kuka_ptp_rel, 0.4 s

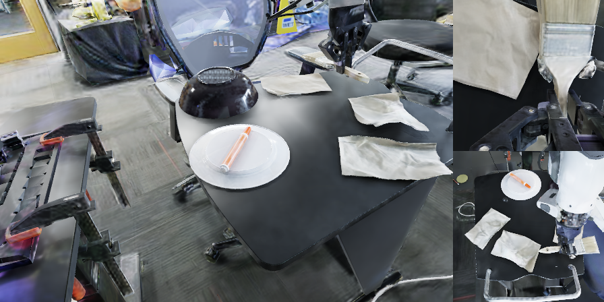R joints 19 64 -12 -66 15 140 84, 791 152 51, 19 3 -98, 97 16 19, 17. Camera 335 -415 350, 19 76 -63, 95 -30 -7

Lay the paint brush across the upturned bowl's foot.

PTP_REL {A1 0.00, A2 0.06, A3 0.00, A4 0.18, A5 -0.02, A6 -0.06, A7 0.03}
GRIP(0.0)
